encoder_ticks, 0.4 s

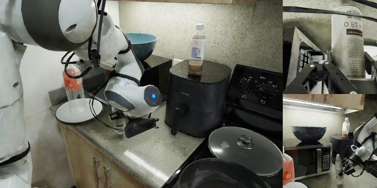R joints -28 10 40 -138 83 144 -133, 516 210 112, 25 72 -65, -95 32 -1, 54. Camera -13 -332 618, 70 54 -46, 61 -79 0
1726,2166,2502,475,2988,3688,538,54

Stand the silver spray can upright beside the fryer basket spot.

1714,2244,2505,513,3041,3652,452,14
